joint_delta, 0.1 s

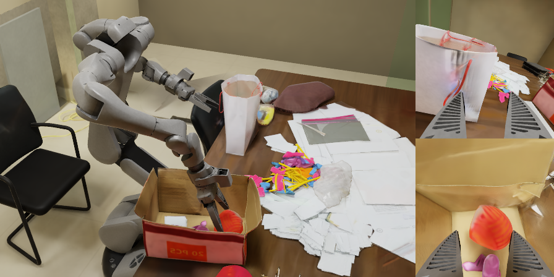R joints 56 -66 -151 -109 123 -32 -26, 538 -315 97, 38 6 -92, 16 -99 0, 109. L joints 160 -4 -8 -164 -22 7 -12, 301 218 220, 94 -11 -34, 0 -95 30, 96. Camera 902 -1456 1265, -29 77 -56, 94 35 0

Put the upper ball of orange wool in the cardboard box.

R500500500500500500500501 L496516506501513499492489
